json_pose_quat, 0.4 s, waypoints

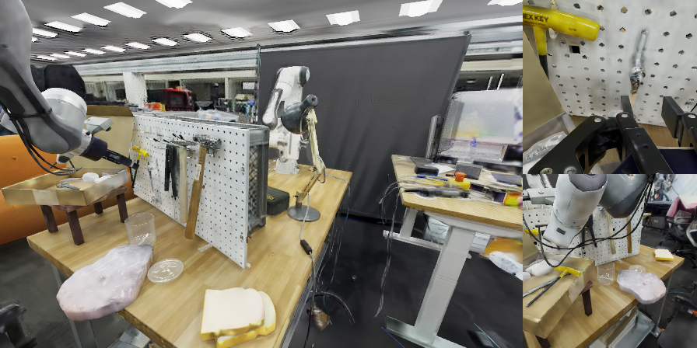R 611 361 234, 82 -7 -57, -9 -100 0, 34. Camera 147 -439 464, 84 45 -30, 48 -88 3
{"arm": {"position": [0.611, 0.361, 0.234], "rotation": [0.022, 0.886, -0.039, 0.461], "gripper": 0.034}}

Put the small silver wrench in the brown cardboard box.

{"arm": {"position": [0.680, 0.355, 0.186], "rotation": [0.018, 0.888, -0.034, 0.459]}}
